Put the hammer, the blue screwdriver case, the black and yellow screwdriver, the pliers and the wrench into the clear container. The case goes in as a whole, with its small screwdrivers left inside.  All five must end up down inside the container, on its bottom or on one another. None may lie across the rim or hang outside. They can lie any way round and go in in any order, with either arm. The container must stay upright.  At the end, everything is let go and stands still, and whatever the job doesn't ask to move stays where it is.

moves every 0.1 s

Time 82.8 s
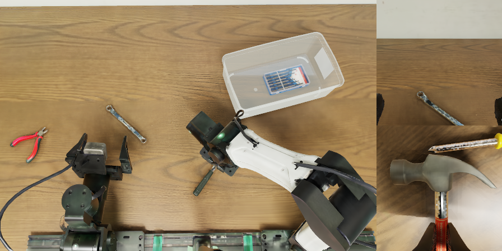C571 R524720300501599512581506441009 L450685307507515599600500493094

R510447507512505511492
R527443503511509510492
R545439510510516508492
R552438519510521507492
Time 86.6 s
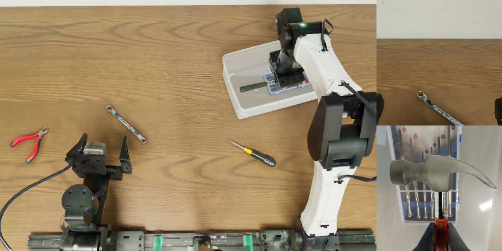C571 R569711356510599508524505403009 L450685307507515599600500493094

R501526496493500500492
R501521497494500500492
R501517498496500500492
R500514499496500500492
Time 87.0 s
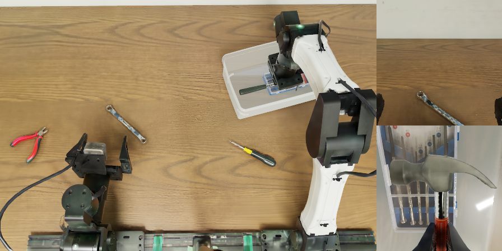C571 R569714355510599506525503403009 L450685307507515599600500493094

R500513499496500500492
R501513498496501500522
R500513499497501500522
R500509500498500500515
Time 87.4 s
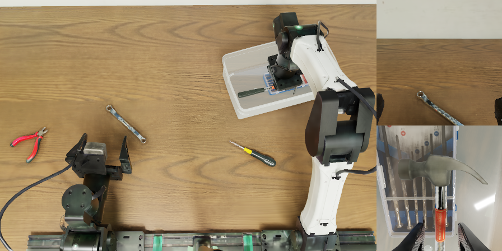C571 R569716355511599504525501403029 L450685307507515599600500493094

R500506500
R500503501
R500500502
R500499502
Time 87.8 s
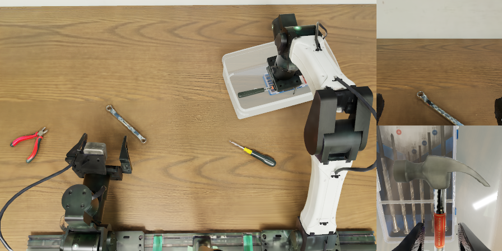C571 R569718355511599503525500403030 L450685307507515599600500493094

R500499502
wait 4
R500487502503500501500
R499473503506500501500
R498455504509498501500
R496437504513495501500
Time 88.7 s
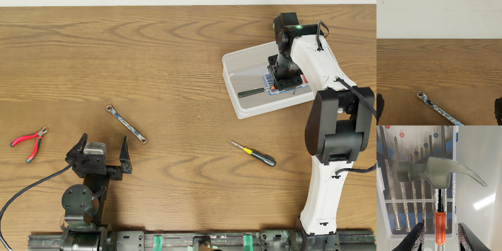C571 R570715355511599504525502403030 L450685307507515599600500493094

R492426498513482501500
R488426492511471501500
R482436482508456499500
R477447474505447498500
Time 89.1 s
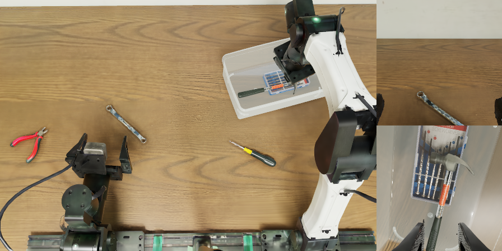C571 R569695354508598518550511414030 L450685307507515599600500493094

R475460463503440496500
R474472456502437495500
R475484452503436494511
R476491451505435493511
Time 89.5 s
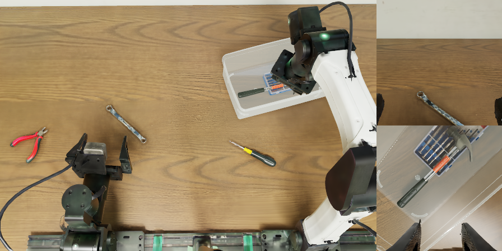C571 R564687342502597523589508456038 L450685307507515599600500493094

R476498448506435492513
R477504446507435491509
R478511444507435491507
R478517442507435490500
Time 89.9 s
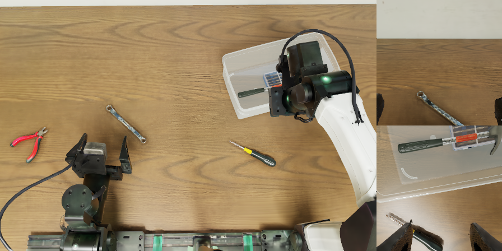C571 R559689326496596529599499517050 L450685307507515599600500493094

R479521443508436490500
R479524444508437490500
R481525452507443491500
R482526458506449492500
